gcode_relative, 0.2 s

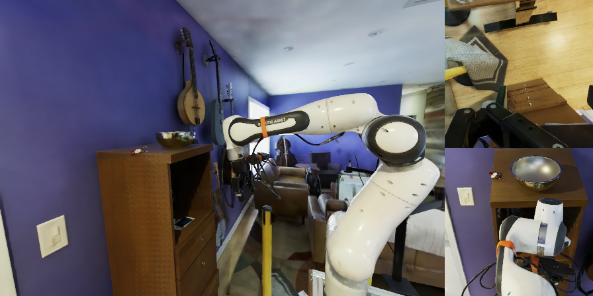R 339 -67 392, -20 5 -98, 15 99 2, 86. Camera 113 620 695, 43 -89 -12, -90 -43 -4

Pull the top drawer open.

G91 G1 X6.0 Y0.3 Z-7.1 A-0.3 B-1.2 C0.4 S86.4
